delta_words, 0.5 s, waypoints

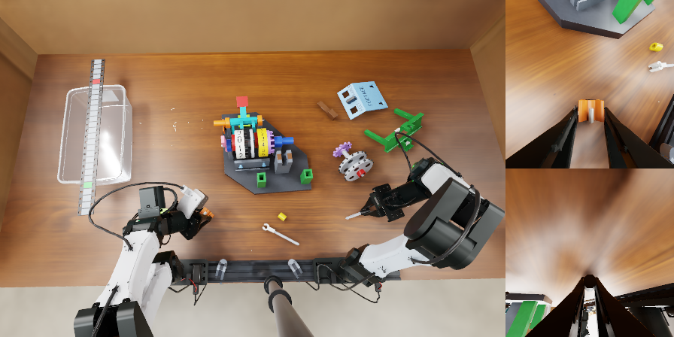R 344 877 144, -44 88 -16, 33 -1 -95, 15. L -153 867 128, 56 78 27, 73 -31 -61, 37. Camera 894, -1 95 30, 100 1 0

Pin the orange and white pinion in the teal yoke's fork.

R left 3 up 24 near 2 tipnear 1 close 15 L right 1 up 16 near 4 tipnear 1 close 37
